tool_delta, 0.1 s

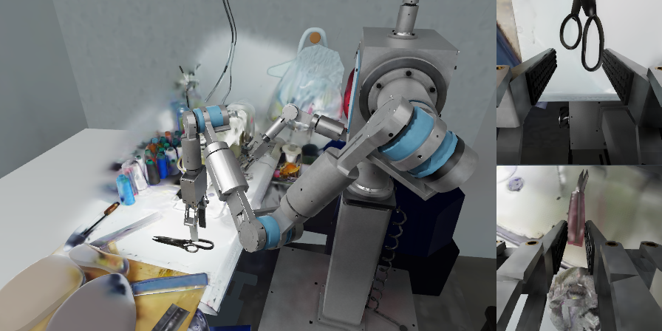R -79 734 1125, -66 74 -11, -16 0 99, 19. L -152 671 734, -3 100 4, 27 -3 96, 49. Camera 754, 0 52 86, 100 1 0

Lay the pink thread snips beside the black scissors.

R501500500500500500481 L503501499500501500499
